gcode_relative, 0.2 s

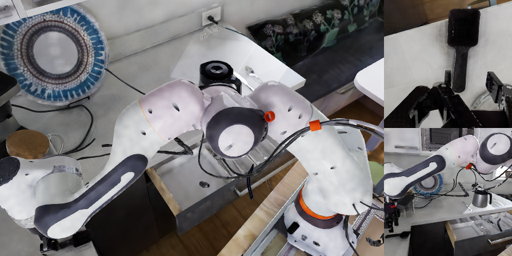R 464 596 74, 0 2 -100, -88 47 1, 50. Camera -39 558 936, 46 -46 -76, -71 -71 0

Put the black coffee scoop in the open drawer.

G91 G1 X0.0 Y0.0 Z0.0 A-0.2 B0.1 C-0.1 S49.1
